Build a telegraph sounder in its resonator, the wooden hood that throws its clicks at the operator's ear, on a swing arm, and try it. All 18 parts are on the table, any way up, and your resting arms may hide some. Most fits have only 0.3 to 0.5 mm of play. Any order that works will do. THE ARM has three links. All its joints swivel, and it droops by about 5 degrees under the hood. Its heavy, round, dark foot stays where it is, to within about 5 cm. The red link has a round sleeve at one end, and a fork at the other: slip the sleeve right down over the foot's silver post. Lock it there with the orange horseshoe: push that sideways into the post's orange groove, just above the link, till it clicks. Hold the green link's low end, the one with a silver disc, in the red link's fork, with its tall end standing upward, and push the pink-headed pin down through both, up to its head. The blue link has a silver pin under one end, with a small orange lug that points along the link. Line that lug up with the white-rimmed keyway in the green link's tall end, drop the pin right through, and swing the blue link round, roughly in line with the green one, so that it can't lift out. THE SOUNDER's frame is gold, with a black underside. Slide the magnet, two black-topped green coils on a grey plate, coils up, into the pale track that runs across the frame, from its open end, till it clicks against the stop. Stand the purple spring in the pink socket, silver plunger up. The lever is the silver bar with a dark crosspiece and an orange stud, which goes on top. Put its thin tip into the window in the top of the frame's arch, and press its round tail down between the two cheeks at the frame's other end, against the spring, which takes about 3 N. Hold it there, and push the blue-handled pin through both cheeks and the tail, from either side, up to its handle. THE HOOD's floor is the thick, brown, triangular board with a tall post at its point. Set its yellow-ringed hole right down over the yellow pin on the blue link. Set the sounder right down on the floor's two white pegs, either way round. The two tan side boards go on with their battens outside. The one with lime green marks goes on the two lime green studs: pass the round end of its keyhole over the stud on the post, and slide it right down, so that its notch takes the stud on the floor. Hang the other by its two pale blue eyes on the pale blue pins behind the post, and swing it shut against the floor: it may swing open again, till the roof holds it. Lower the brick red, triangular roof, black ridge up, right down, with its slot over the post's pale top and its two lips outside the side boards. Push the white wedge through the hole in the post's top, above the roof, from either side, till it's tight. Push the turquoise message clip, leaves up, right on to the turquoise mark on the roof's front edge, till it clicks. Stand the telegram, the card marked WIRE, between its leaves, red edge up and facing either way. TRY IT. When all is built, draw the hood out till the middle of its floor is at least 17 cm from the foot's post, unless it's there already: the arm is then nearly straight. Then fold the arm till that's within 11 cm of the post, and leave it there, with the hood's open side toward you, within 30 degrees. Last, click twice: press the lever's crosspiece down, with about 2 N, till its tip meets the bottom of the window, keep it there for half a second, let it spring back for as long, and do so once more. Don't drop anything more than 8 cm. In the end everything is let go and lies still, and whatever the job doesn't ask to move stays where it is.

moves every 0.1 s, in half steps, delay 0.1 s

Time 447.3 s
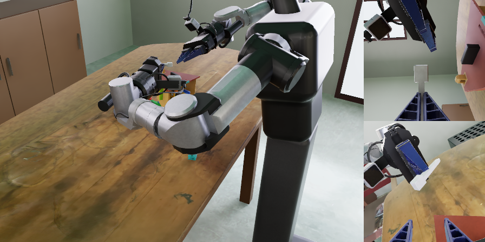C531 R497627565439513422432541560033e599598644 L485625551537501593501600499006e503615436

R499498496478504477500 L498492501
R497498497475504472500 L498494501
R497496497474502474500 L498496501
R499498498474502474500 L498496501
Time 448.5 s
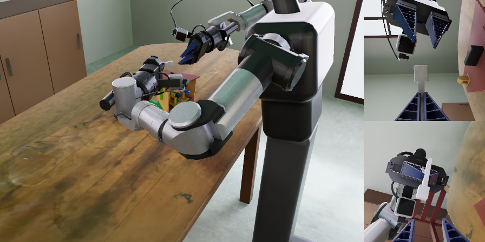C531 R496625562440504420477595521029e595599643 L484624552537500593500600500006e505619436

R499498496475500472500
R497498497475500472500
R499498496474500474500
R498498499488500486500
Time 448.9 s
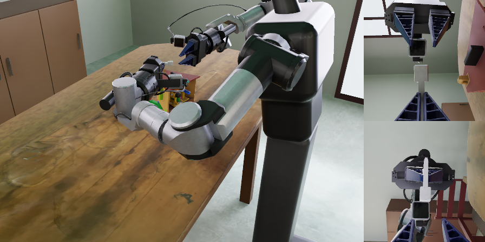C531 R496624561441500419498600502029e593600643 L484624552537500593501600500006e505619436

hold
hold
hold
hold
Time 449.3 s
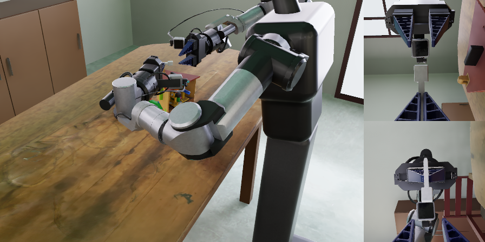C531 R496624561441501419499600501029e592601642 L485624552537500593501600500006e505619436

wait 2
R488500486499504498500
R478500475
R485496473498502499500
R485496481
R487496481
